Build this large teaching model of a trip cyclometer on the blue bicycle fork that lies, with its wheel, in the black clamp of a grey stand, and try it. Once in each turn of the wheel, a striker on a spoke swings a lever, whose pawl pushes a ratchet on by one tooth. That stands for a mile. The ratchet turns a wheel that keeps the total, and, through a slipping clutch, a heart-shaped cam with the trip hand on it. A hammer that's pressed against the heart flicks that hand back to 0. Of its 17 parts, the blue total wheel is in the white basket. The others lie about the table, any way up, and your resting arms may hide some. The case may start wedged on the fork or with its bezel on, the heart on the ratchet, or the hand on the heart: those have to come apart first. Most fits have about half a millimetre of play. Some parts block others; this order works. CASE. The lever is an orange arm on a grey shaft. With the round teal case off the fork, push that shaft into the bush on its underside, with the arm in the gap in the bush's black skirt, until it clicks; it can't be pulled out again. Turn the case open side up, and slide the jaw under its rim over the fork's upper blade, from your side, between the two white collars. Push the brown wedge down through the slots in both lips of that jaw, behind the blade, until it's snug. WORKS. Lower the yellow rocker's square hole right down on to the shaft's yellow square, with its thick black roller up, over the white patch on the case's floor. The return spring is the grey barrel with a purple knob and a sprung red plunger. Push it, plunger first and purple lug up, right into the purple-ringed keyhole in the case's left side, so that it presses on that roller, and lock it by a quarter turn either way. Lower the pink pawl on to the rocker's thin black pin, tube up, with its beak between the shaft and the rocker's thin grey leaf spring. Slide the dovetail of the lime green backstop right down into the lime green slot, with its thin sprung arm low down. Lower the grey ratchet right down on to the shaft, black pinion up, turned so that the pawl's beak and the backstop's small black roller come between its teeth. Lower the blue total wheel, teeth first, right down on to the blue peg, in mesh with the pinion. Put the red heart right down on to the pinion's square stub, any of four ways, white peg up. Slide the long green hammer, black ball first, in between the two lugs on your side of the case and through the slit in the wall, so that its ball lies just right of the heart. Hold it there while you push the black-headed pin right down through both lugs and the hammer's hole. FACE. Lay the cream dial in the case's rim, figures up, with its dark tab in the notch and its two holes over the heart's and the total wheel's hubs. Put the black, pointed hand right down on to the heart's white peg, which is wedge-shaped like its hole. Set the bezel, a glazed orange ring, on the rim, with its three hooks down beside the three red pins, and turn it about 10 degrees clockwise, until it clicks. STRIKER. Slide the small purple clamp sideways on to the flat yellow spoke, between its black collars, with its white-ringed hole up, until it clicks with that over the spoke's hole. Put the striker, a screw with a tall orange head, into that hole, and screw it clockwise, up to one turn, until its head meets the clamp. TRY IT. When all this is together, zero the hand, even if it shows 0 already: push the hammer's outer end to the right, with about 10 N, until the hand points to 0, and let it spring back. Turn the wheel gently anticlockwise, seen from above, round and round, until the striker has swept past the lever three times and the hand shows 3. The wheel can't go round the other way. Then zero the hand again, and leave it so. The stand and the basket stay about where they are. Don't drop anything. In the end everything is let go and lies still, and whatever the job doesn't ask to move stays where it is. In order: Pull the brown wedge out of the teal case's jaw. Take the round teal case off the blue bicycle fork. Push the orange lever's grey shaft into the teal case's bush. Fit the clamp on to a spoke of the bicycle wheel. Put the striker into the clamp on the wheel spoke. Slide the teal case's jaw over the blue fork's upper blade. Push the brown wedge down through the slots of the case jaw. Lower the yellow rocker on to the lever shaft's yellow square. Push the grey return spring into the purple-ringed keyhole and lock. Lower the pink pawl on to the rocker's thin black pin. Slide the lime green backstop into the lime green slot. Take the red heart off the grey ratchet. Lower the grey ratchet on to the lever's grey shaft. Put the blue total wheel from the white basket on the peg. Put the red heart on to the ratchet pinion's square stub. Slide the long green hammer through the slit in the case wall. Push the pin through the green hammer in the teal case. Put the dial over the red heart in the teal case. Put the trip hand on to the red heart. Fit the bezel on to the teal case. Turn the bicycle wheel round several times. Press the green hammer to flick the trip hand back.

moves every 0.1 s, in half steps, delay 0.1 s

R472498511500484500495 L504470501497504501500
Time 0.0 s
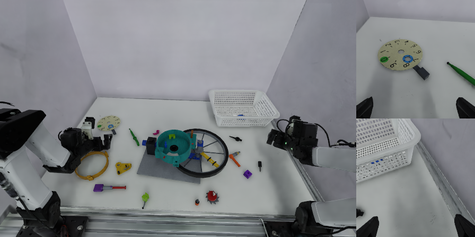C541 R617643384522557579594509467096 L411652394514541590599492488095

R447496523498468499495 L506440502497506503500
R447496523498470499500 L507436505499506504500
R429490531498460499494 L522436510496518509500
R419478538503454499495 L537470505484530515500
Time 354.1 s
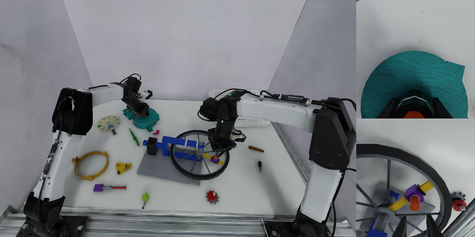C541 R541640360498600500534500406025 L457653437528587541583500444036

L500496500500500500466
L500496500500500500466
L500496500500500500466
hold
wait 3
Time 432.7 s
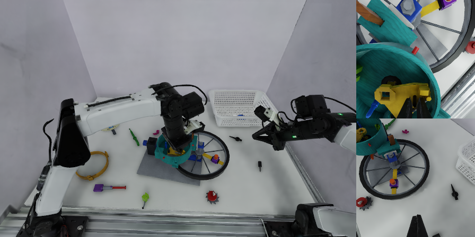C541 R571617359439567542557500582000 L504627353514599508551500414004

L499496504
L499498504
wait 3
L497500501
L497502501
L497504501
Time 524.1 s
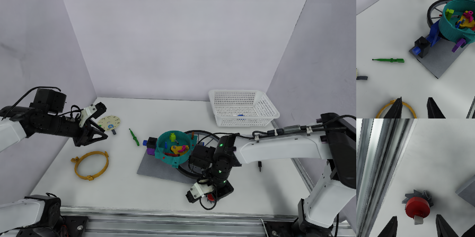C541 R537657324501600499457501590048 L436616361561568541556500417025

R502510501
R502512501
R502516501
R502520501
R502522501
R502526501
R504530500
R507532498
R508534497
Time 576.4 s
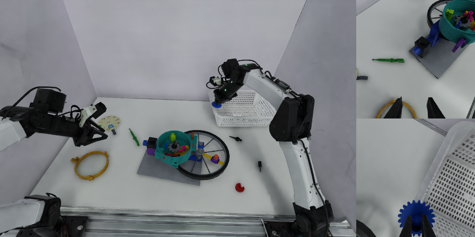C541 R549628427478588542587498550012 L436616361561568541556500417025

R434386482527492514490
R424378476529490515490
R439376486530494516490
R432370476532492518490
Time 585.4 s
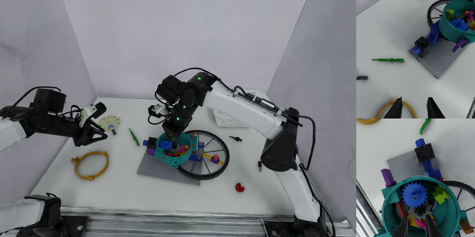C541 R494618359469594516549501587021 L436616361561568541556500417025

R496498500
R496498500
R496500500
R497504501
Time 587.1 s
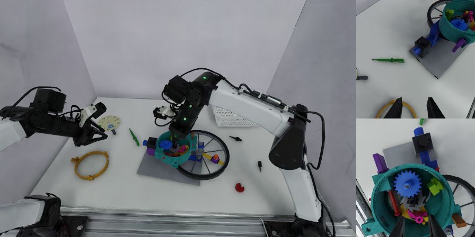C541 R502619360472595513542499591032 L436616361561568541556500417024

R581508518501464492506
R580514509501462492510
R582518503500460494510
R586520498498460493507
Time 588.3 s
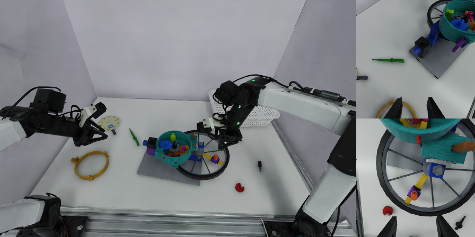C541 R543626357475597501496498600049 L436616361561568541556500417024

R559538469494466504500
R562542466494466504500
R560544465496464505500
R556544464494468504500
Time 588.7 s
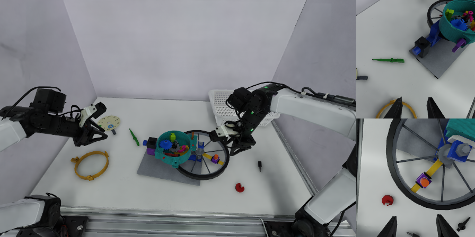C541 R554631353474597496481499598049 L436616361561568541556500417024

R555548463493468506500
R551554461495468507500
R547556460493470506500
R543560454495472509500
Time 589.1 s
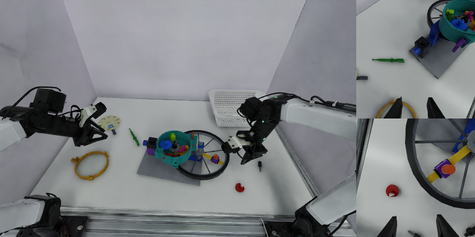C541 R563638348473596493468499595049 L436616361561568541556500417024

R534556455495474509500
R528556453495476509500
R520544463495480509500
R511538472495486509500
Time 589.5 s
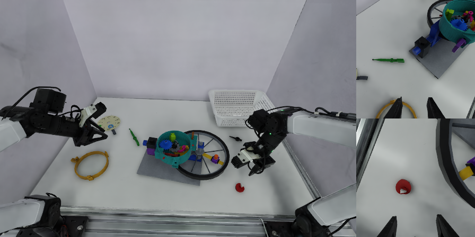C541 R570647341472595489456497590049 L436616361561568541556500417024

R504536478493490506500
R500534478493494506500
R498532478492494503500
R499528480492496503500
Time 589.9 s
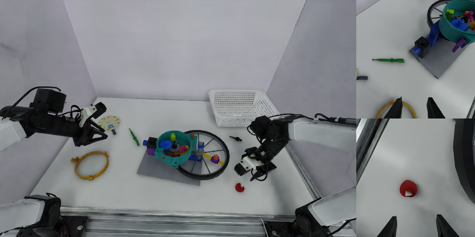C541 R571651339470595489453495588049 L436616361561568541556500417024

R499524480490496503500
R499524480490498503500
R498524478489498502500
R498522478489498502500
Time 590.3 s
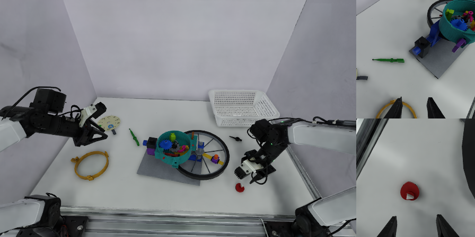C541 R571654338469595490451494587049 L436616361561568541556500417024

R499516480489498502500
R498512482489500500500
R500510483489500500500
R499510480487500500500
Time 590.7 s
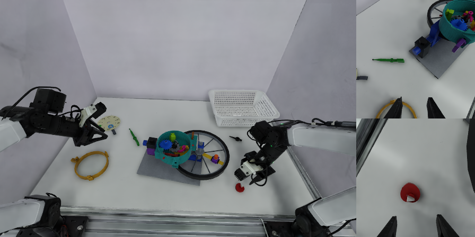C541 R571655338469595490451493587049 L436616361561568541556500417024

R501510481487500500500
R501508481487500500500
R503508482487500500500
R504508484488500498500
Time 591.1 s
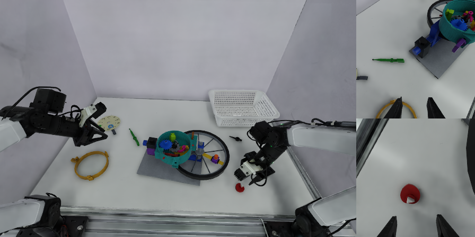C541 R571655338468594489451493587049 L436616361561568541556500417024

R503506486493500497500
R504502491
R501500496
hold
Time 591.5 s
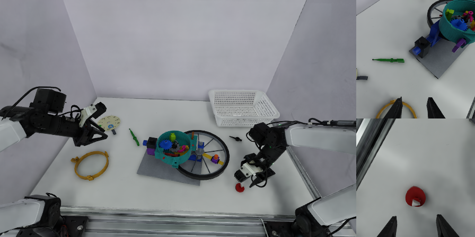C541 R571656336469594485451497587049 L436616361561568541556500417024

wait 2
R497508501500502500500
R492520499501504498500
R488530498501506498500
R482534502503506499500
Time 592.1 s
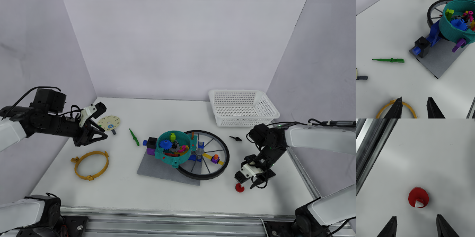C541 R571657335469594484451499587049 L436616361561568541556500417024

R485526511504506500500
R487518517506506500500
R490510520508504501500
R492510516506504500500
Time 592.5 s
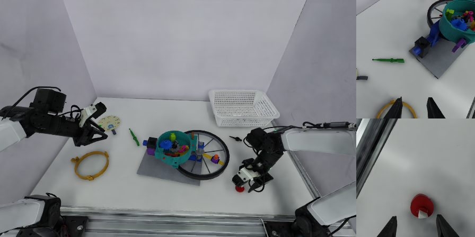C541 R570661333470594483453500588049 L436616361561568541556500417024

R492510514
R491512512
R492514510
R492516510
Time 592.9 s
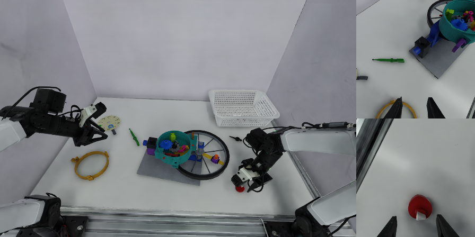C541 R569661334469594484453500588049 L436616361561568541556500417024

R491516512
R491516512
R489516511
R491516512
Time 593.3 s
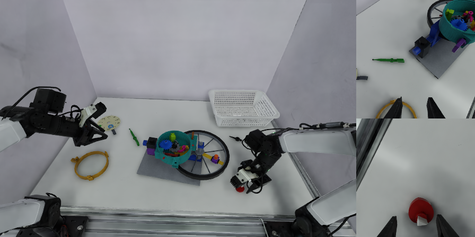C541 R569663333469594484453500588049 L436616361561568541556500417024

R491516512
R491516514
R489516513
R491512514
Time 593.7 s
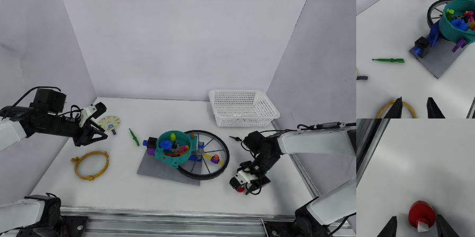C541 R569665333470594484453500589049 L436616361561568541556500417024

R493510512
R495506513
R495506513
R495506513
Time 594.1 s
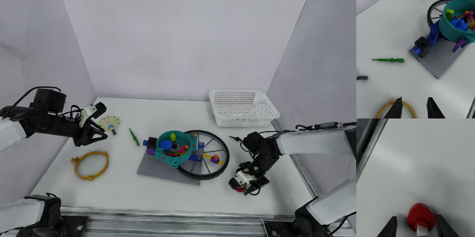C541 R568665333469594484453500588049 L436616361561568541556500417024

R495506513
R496504509
R497502507
R500502504
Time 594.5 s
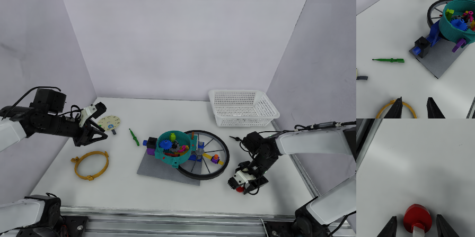C541 R567666334469594485454499589049 L436616361561568541556500417024

hold
hold
hold
hold
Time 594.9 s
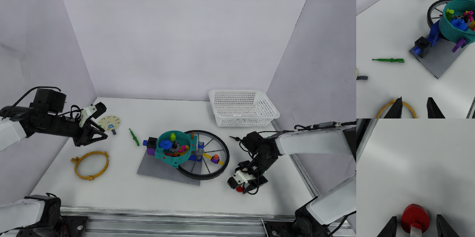C541 R567666335469594486454498589049 L436616361561568541556500417024

hold
hold
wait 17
R499500497500500500460
R499500497500500500460
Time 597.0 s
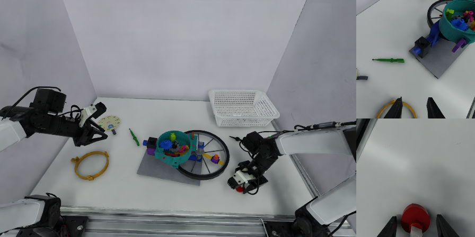C541 R567666335469594486454498589043 L436616361561568541556500417024

R500500500500500500464
R500498500500500500467
R500498500500500500467
R500498500500500500467
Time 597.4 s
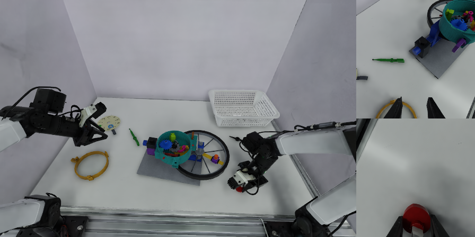C541 R568666335469594486454498589034 L436616361561568541556500417024

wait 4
R500462500
R499426502
R495386507
R488356519505500504490
R477360521504504501490
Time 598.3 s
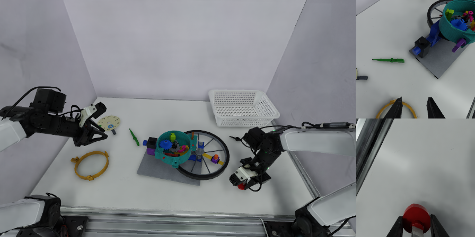C541 R567657335469594486454498589034 L436616361561568541556500417024

R468374518497508497490
R450394526495514496490
R436408540494520493490
R432430549495524492490
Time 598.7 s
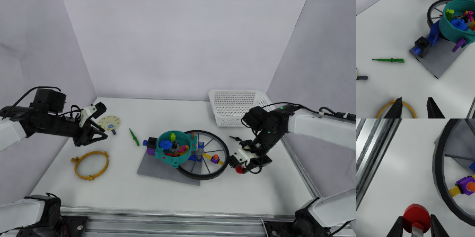C541 R561638340468594489455495589034 L436616361561568541556500417024

R433442552497526492490
R444454547498524493490
R443454549500524496490
R437456553501524496490
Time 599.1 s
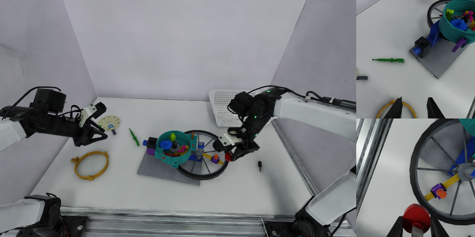C541 R551629346470595489463499593034 L436616361561568541556500417024

R437458553503522497490
R429462548503522497490
R424466544503524499490
R415468543504524500490
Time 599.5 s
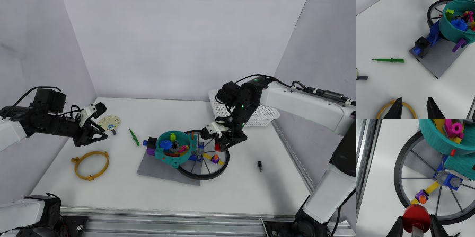C541 R541624353471595491471500596034 L436616361561568541556500417024

R437476532504520501490
R436478529504520501490
R430478527504522501490
R409474532505524504490
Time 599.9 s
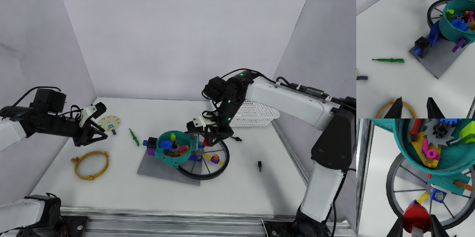C541 R531622356472596493479501598034 L436616361561568541556500417024

R426482526507520505490
R429486518505522504490
R427486517505524504490
R407478520506526507490
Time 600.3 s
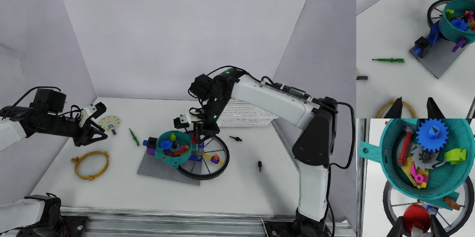C541 R520620358472596495487501599034 L436616361561568541556500417024

R419484516506520507490
R433494509504520506490
R446496507504520506490
R443492510505520508490
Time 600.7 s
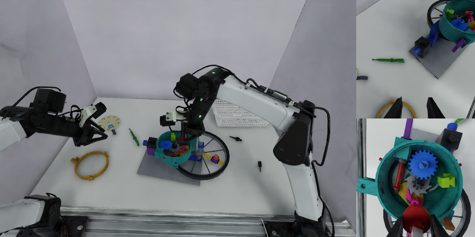C541 R509620358470596497495501600034 L436616361561568541556500417024

R438492511507516509490
R445492511505514508490
R459492512505512508490
R474496514506510507490
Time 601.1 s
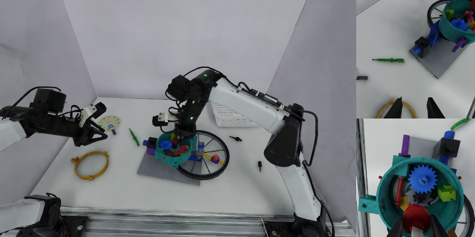C541 R502621357470595499501502600034 L436616361561568541556500417024

R482500513506506507490
R484504515508504507490
R482510514508502507490
R481506516509502510490
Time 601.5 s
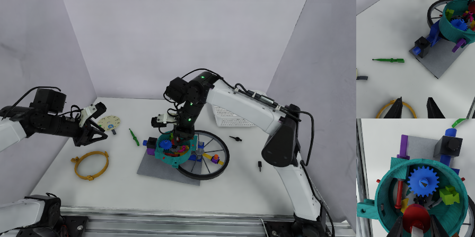C541 R502624357472596497503504600034 L436616361561568541556500417024

R478494519512502513490
R476484519514502514490
R480480518512502513490
R481480516513502511490
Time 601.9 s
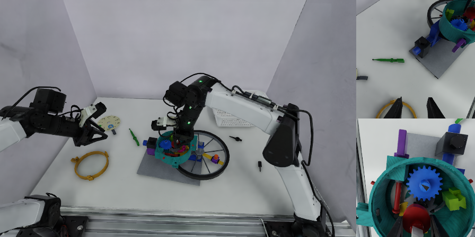C541 R502626357471596497503504600034 L436616361561568541556500417024

R482480514511502511490
R484480515511502511490
R484480515511502511490
R484480513511502511490
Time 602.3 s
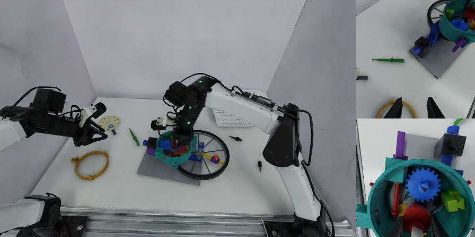C541 R501626358471596498503503600034 L436616361561568541556500417024

R488480510507502509490
R489480507506502507490
R492482505504500506490
R497486501
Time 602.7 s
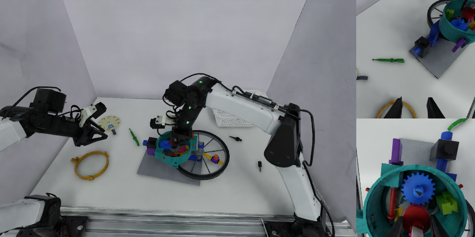C541 R500626359469595501504500600034 L436616361561568541556500417024

R497486501
R498486499
R500490500
R500494500
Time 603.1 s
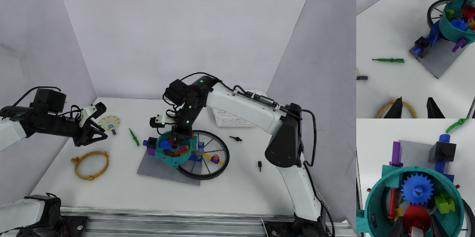C541 R499624359467594503504499600034 L436616361561568541556500417024

hold
hold
hold
R503502497
